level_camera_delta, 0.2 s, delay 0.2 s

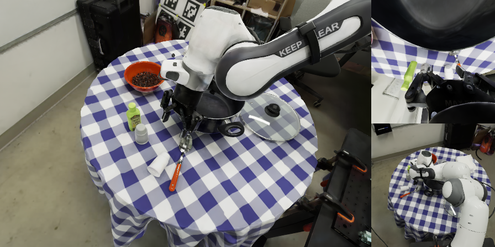R 17 493 340, -22 95 -23, 71 -1 -71, 70. Camera 573, 9 80 59, 99 -11 0

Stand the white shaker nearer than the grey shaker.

R477514442493485501498
